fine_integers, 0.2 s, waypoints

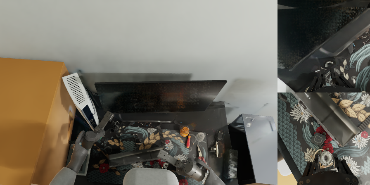R 235 -107 95, 20 39 -90, 90 -43 2, 34. L 470 223 51, 64 -37 -68, -49 -87 1, 14. Camera 48 51 1325, 45 2 -89, 8 -100 2
23455,-10735,9495,-24162,-15344,-5712,3400,46960,22326,5061,26140,-6831,11360,1360

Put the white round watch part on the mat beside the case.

20724,-3833,8787,-24038,-15022,-5762,2254,46962,22340,5051,26111,-6802,11432,1306
